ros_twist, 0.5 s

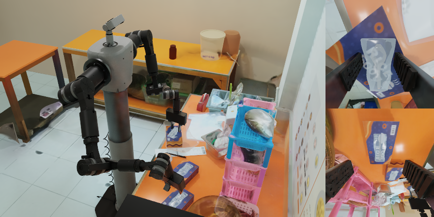R 578 -515 193, 10 30 -95, -95 32 0, 80. L 400 89 75, 0 0 -100, 98 -18 0, 49. Camera 861 -1478 1359, -28 78 -56, 94 34 0

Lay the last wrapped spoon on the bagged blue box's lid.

right_twist: {linear: {x: 0.000, y: 0.000, z: 0.000}, angular: {x: 0.00, y: 0.00, z: 0.00}}
right_gripper: {position: 0.080}
left_twist: {linear: {x: 0.028, y: 0.047, z: 0.119}, angular: {x: -0.01, y: 0.00, z: -0.01}}
left_gripper: {position: 0.074}
